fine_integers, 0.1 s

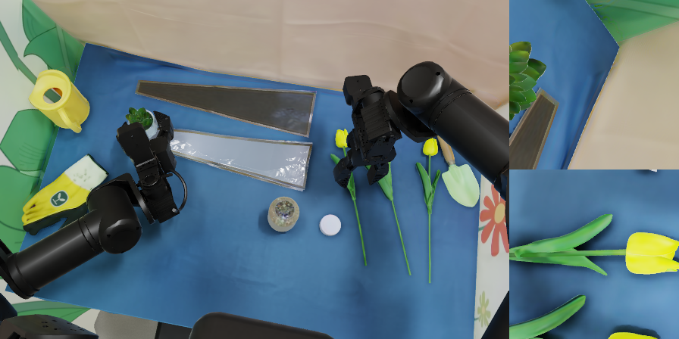R 434 -163 71, -19 -6 -98, 31 -95 0, 51. L 480 330 67, 69 47 -56, 55 -83 -2, 63. Camera 154 12 1011, 27 5 -96, 18 -98 0
43405,-16322,7119,30563,4877,-3043,5094,47980,33013,6698,-24344,-7182,-12903,6293

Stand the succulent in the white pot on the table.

43403,-16318,7127,30563,4887,-3044,4981,46049,31864,6614,-24406,-7181,-12858,4750
